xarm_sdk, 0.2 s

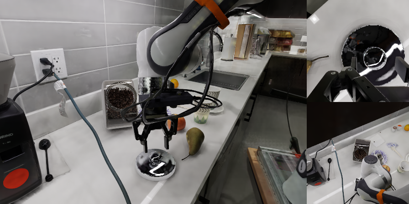R 465 52 63, -14 22 -97, 85 53 0, 64. Camera 363 493 413, 23 -89 -40, -96 -27 3
arm.set_servo_cartesian([464.9, 51.6, 63.4, -179.9, -15.0, 122.1])
arm.set_gripper_position(615)

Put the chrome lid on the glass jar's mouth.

arm.set_servo_cartesian([463.0, 58.1, 40.8, -180.0, -15.0, 122.2])
arm.set_gripper_position(608)
